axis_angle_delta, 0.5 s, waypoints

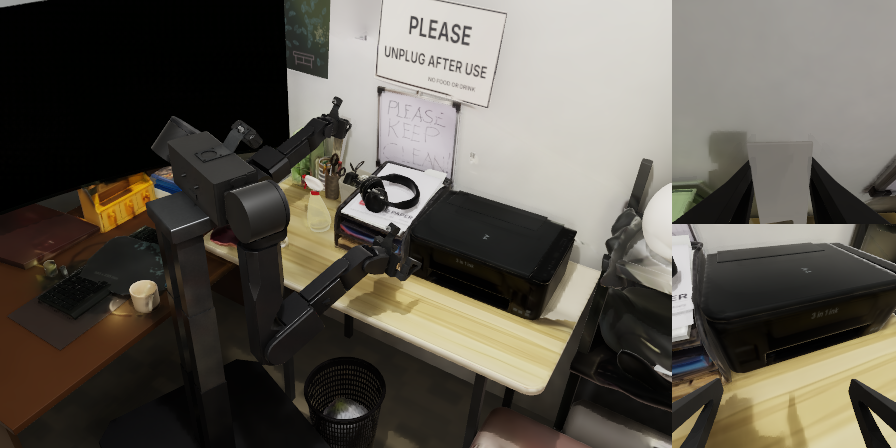R 443 -238 178, 94 -2 -35, -2 -100 2, 99. L 704 400 270, 90 33 -30, 33 -94 -6, 39. Camera -548 -1258 1255, 49 67 -56, 81 -59 0

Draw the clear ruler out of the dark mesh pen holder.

right position: 0.0 0.0 0.0; rotation: -0.19 -0.84 0.50 0.1
left position: -0.1 -0.2 -0.1; rotation: -0.31 -0.10 0.95 0.1; gripper: 0.0
